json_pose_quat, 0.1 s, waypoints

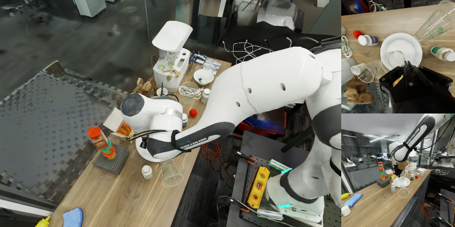R 608 60 110, 0 -21 -98, 0 98 -21, 2. Camera 387 364 835, 23 -52 -82, -91 -41 0
{"arm": {"position": [0.608, 0.060, 0.110], "rotation": [0.002, -0.001, 0.994, -0.105], "gripper": 0.002}}

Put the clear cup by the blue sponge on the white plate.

{"arm": {"position": [0.608, 0.061, 0.109], "rotation": [0.000, -0.003, 0.995, -0.103], "gripper": 0.003}}
